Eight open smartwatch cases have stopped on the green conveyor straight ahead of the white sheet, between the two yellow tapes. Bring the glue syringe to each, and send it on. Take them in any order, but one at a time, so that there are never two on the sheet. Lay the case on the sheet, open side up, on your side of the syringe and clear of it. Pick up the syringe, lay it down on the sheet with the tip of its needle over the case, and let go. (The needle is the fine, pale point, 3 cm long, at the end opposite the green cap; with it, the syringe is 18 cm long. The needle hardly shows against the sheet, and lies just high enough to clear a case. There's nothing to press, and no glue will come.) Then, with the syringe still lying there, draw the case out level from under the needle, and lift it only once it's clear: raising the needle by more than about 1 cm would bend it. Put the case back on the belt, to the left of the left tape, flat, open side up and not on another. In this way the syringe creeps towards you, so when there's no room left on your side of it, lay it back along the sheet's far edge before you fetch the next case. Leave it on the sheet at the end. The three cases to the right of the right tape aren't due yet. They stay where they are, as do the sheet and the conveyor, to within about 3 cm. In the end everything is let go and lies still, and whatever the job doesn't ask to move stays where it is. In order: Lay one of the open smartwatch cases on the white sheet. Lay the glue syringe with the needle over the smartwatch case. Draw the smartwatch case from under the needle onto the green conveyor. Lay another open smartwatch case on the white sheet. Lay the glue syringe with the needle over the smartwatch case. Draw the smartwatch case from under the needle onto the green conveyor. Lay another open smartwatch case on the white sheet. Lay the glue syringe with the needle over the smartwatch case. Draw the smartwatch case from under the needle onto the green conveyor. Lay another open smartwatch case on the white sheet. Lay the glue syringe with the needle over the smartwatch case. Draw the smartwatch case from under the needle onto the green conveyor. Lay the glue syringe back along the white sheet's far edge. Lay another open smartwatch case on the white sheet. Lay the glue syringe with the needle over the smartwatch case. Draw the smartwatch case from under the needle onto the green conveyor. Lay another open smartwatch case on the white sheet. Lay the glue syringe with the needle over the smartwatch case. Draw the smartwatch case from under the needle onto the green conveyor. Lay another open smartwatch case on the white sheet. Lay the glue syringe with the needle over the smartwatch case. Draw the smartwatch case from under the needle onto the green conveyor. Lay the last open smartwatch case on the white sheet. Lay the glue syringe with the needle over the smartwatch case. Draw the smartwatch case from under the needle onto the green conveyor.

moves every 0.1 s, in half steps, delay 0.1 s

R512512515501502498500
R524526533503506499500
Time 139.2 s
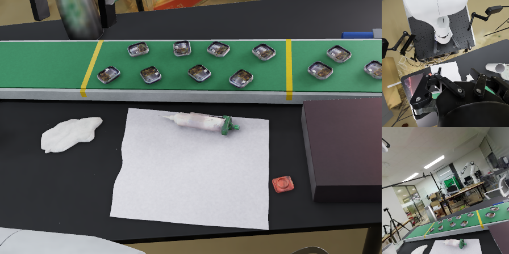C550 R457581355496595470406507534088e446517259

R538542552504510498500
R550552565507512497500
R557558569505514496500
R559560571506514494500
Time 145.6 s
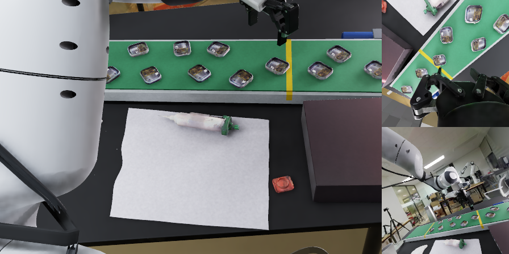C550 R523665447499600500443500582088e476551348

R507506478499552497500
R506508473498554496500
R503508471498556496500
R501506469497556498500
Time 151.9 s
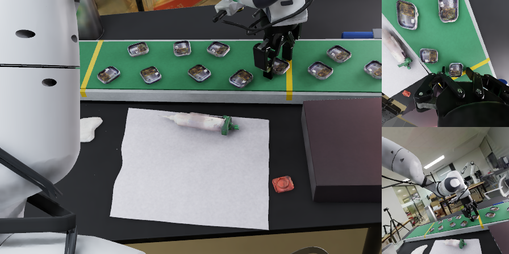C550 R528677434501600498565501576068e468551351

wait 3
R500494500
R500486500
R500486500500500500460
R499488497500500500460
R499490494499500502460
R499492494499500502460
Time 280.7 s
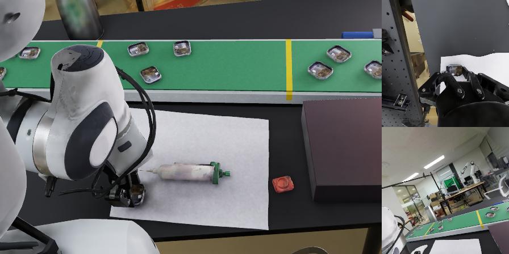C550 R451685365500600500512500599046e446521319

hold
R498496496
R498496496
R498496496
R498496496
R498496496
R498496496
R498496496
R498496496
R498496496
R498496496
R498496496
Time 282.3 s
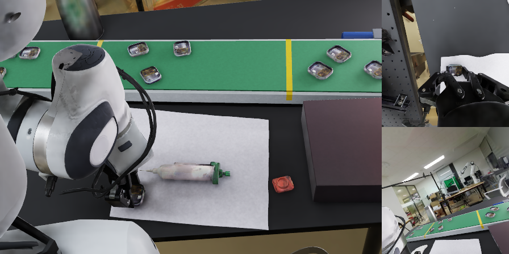C550 R451685364500600500512500599046e446521319

hold
hold
hold
R500502500498500499515
R500502500498500499515
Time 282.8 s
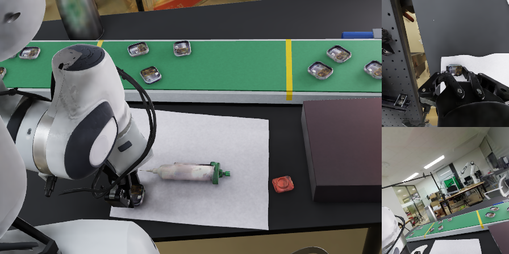C550 R451685364500600500512500599046e446520318

R502502501500500500515
R501500503500502500510
R502500504
R502500504
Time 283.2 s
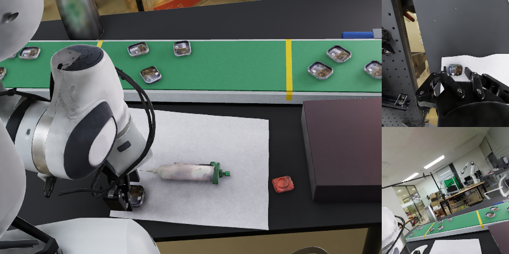C550 R451685364500600499512501599061e446520318

R502500504
hold
hold
hold
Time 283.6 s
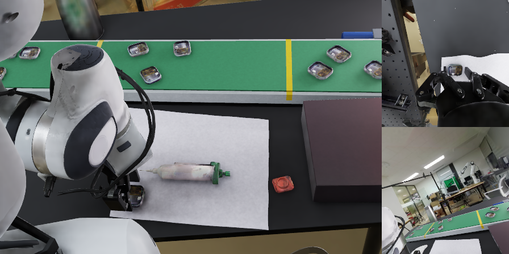C550 R451685364500600499513501599061e446520318

hold
hold
R502486501
R500470500
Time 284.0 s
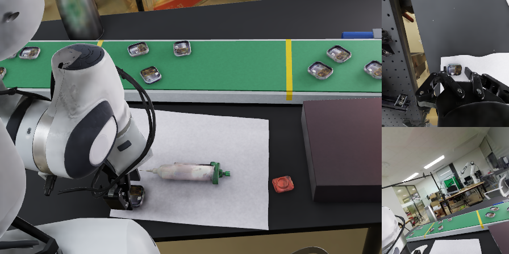C550 R451685365500600499513501599061e446520318

R511448502
R516432506
R534440511
R550456512
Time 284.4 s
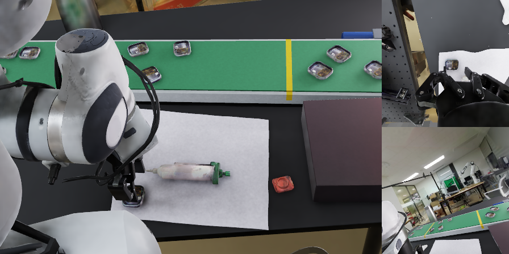C550 R455680367501600498513502599061e448518312

R563476513502502501505
R574490516500500500505
R583498524500496500506
R585502528
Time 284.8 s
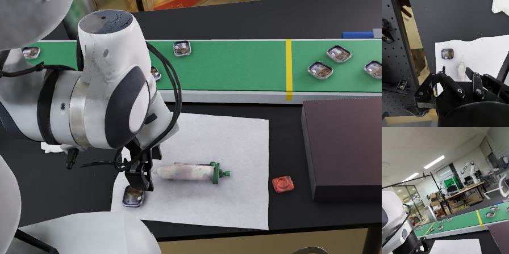C550 R464675369500600499516501599066e452516307

R564506523
R550522522
R538534518
R534540518497496501500
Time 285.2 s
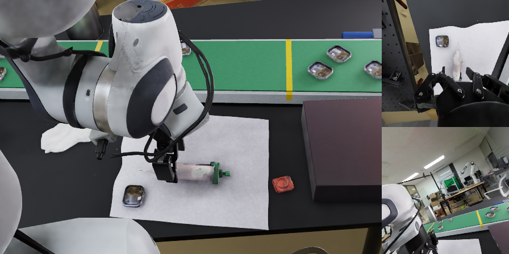C550 R474674372500600500516500599068e454517309

R526540515
R517540514
R508540513
R502538511
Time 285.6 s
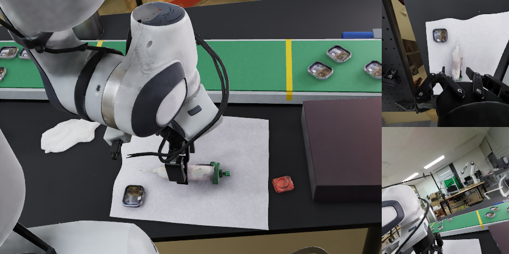C550 R478678372499600498516502599068e454519314

R502538511
R503536509503496495500
R505536511503496495500
R505534511505496496500
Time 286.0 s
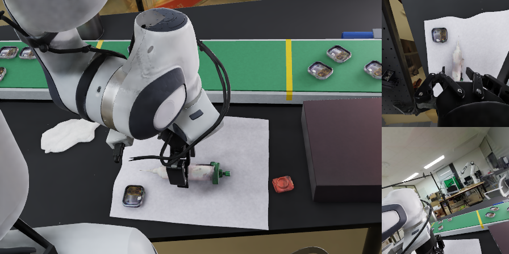C550 R478681372498600497516503599068e454520318

R505528511504496498500
R506522509504496498500
R506516509503496495500
R503514509505496496500
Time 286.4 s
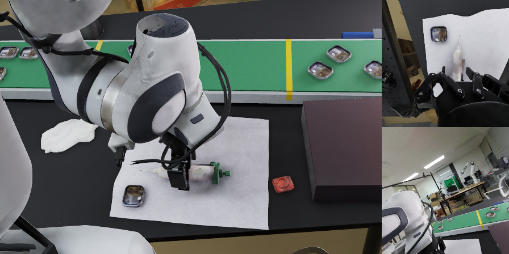C550 R478683373498600497516503599068e455522321

R502514508505496496500
R502514508505496496500
R502514504
R502510501
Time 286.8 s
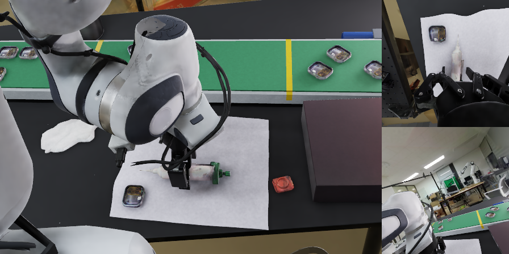C550 R478684374499600499515501599068e454522322

R503506499
hold
R501496503
R501496503
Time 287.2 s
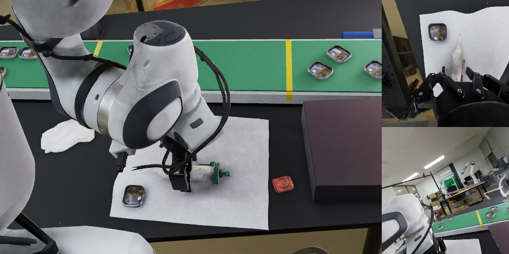C550 R479686373500600499514500599068e454523324

R499496502
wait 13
R498500496
R498500496
R498500496497500501460
